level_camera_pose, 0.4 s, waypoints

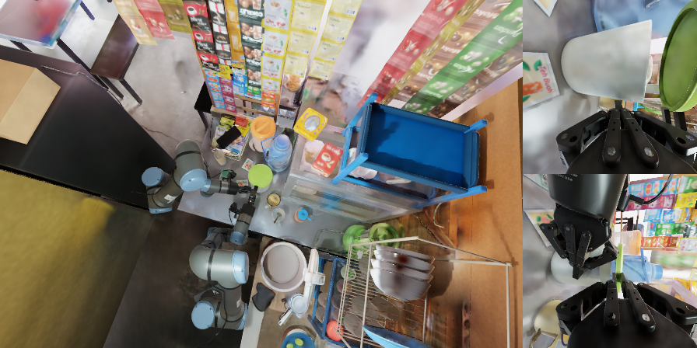R -27 1314 295, 30 19 93, 6 -98 18, 11. L -37 1399 295, 93 38 -4, 38 -93 -1, 0. Camera 1496, 0 96 28, 100 0 0
R493828324530519593506402518011 L491850324593538496538407499000

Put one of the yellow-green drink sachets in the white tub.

R493819314530519593506402518000 L480847320592539494538408492040
